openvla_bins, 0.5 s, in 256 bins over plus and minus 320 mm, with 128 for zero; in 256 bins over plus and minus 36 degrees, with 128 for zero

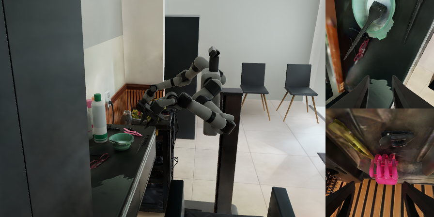R -200 8 2413, -49 64 59, -38 45 -81, 62. L -95 80 1390, -61 76 23, 79 56 26, 29. Camera 891, 0 -94 -34

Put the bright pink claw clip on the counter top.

126 134 130 127 127 126 178 128 128 128 128 128 128 86
